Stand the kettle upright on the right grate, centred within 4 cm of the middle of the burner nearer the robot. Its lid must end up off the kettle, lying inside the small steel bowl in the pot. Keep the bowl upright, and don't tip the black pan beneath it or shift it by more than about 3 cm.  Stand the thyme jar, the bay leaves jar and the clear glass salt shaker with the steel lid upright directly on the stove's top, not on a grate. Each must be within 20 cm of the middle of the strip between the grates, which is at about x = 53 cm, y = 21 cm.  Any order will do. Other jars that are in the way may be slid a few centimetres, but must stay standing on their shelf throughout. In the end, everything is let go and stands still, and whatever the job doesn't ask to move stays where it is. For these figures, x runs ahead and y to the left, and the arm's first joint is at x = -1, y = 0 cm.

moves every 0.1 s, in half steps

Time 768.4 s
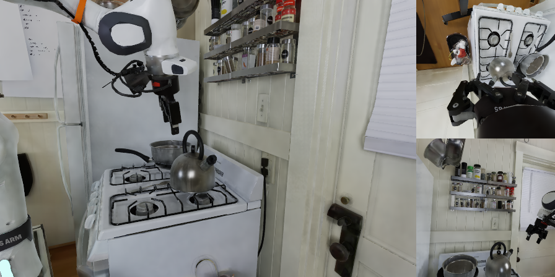C511 R471531419506594535459471586087e360454343

R516476501501500494469
R532452504500502490469
R558416506501504480472
R578388507501504473483
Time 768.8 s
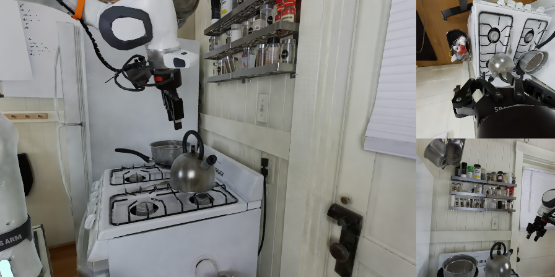C511 R475525420511593536458472586059e360454344

R589370509501506470493
R593364508498508470500
R597366510498508470500
R600368514498508470500
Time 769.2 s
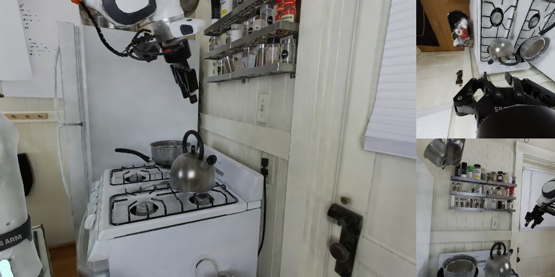C511 R487506422527589538455477586056e361454345

R600368518497510471500
R600368521497510471500
R595366529498510470500
R594364534498510470500
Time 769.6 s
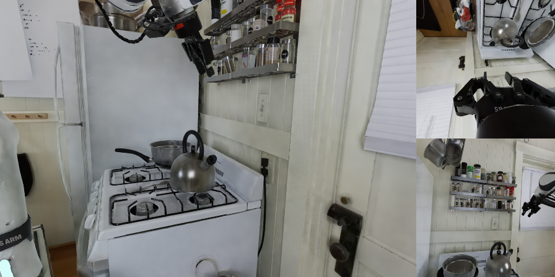C511 R499487425542583538454483587056e366452349

R589364540498510470500
R588364546498510470500
R585364553498510470500
R582364558498510470500
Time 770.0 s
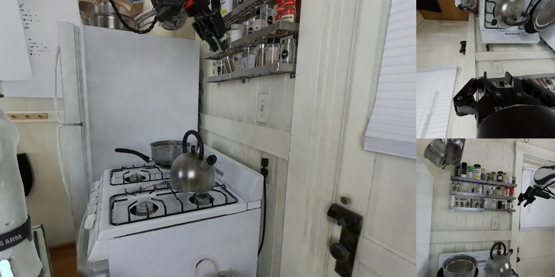C511 R509467432555575537454490588056e371450354

R579364562500510468500
R579362564501510470500
R580362566501510470500
R580360566501510470500
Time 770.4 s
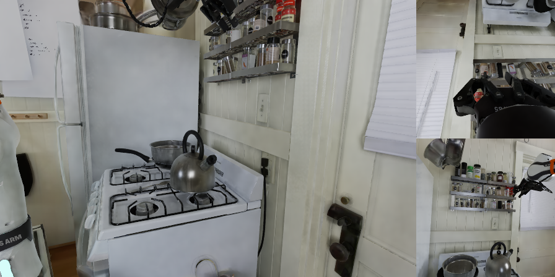C511 R517448442567565535456497590056e378449361

R580370559500510476500
R580380552501508480500
R583390542501506487500
R582400533501506494500
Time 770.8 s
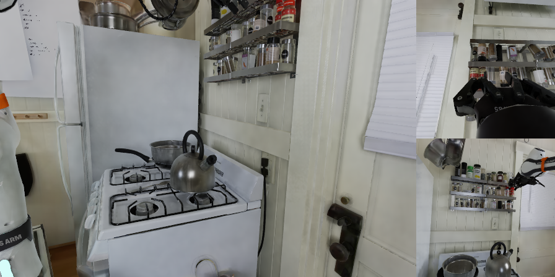C511 R526432450574557535457500590056e389449369

R577410527499506498500
R572418523
R554440518
R540460511
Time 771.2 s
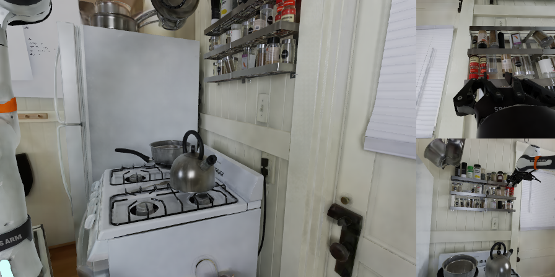C511 R534423453575557533459500591056e401452376

R525476504
R514484500
R507488495
R504490495
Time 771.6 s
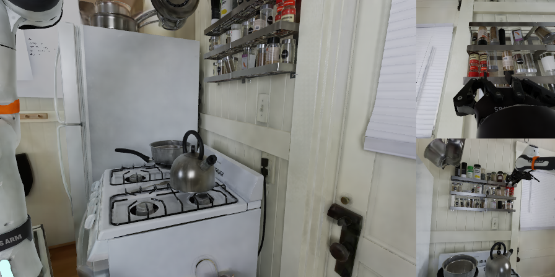C511 R536421453575557533460500592056e405454379

R502492496
R502494499
hold
hold
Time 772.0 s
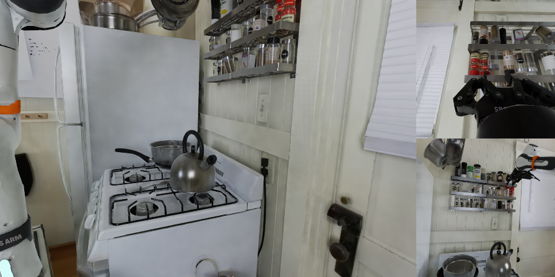C511 R537420453575557532460501592056e406454380

hold
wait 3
R504522502
R511542505
R519564506
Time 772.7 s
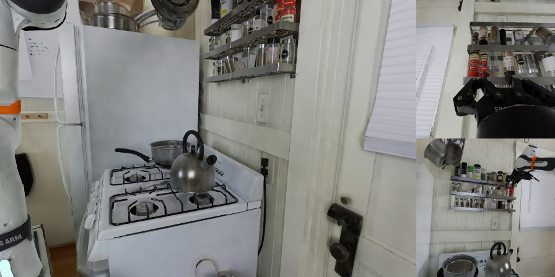C511 R538423454575558532459501591056e406454380

R522574507
R521572505
R517566503
R514552502
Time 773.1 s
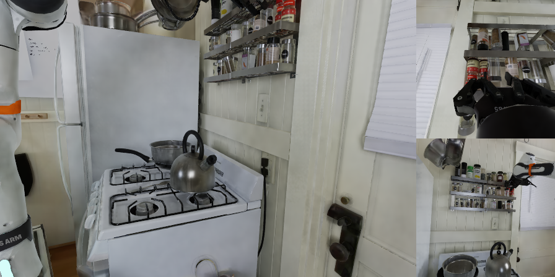C511 R543433456575558532459502591056e406454380

R514540502
R515532504
R521528505
R526526509
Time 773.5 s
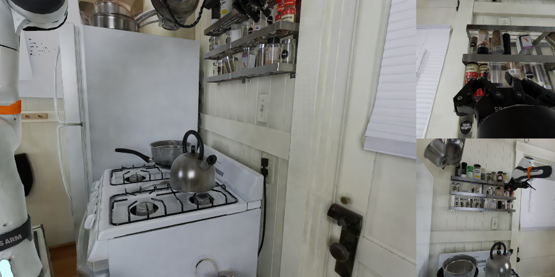C511 R545438457574559532459502591056e407455380

R531526513
R524520510
R516510506
R509500503
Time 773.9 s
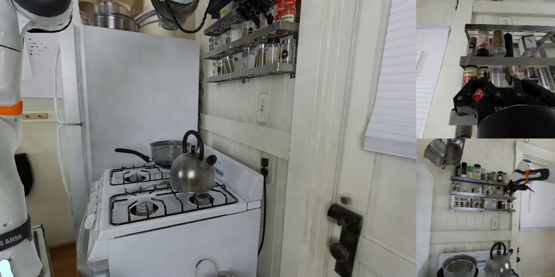C511 R548441458574559532459502591056e409455381

R504494502
R503494500
R504494502
R503496500
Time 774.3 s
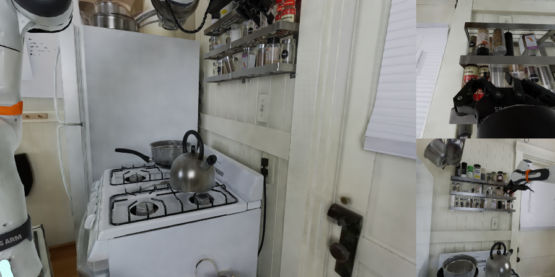C511 R549440458575558533459502591056e409455381

hold
hold
R498504504
R498506504
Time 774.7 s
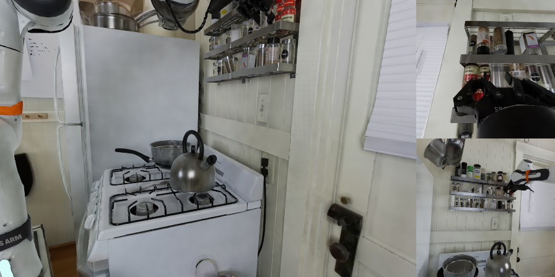C511 R549440458575557533459502591056e409455381

R497506502
R497504500
hold
hold
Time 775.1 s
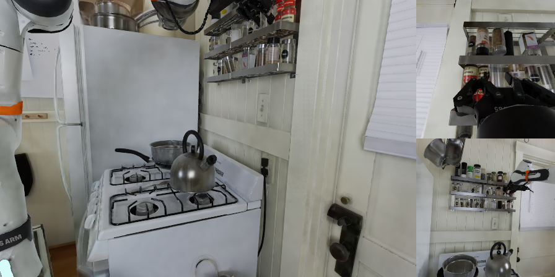C511 R549441459575557533459501591056e409455381

R498498497
R496498498
R496498498500498500460
R496498498500498500460
R496500498500498500460
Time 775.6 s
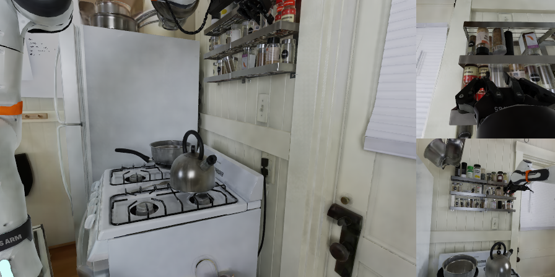C511 R549441458575557533459501591044e409455381

R496500498500498500460
R496500498500498500460
R496500498498498501460
hold
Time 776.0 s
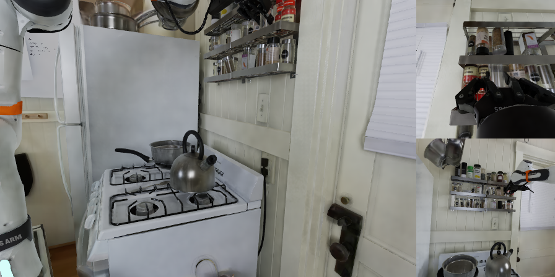C511 R549441458575557533459500591044e408455381

hold
hold
hold
R498486497503500491490
R498472494507500483490
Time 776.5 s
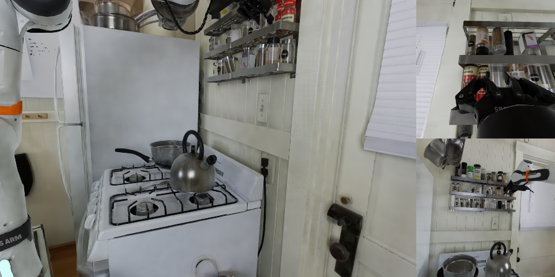C511 R549440459576556534458501591044e408455380

R495462493512500475490
R496460491513502469490
R496468491508502477490
R497478492505504487490
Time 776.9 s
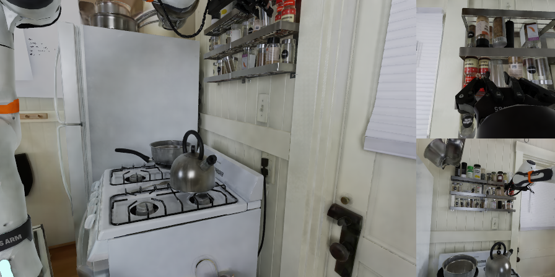C511 R548434458581545538457501590044e403453377

R489488491504504492490
R486490490504504495490
R476496487504504495490
R470498485504504495490
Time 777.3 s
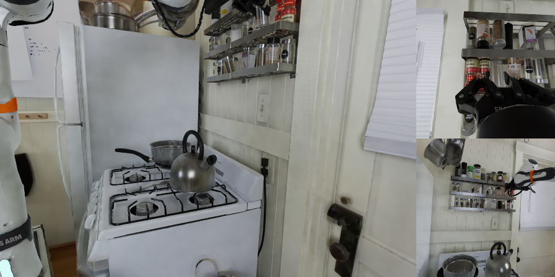C511 R545434456581544538457501590044e400452375

R463498482504504495490
R457500481504504495490
R450498481503504498490
R445494480502504499490
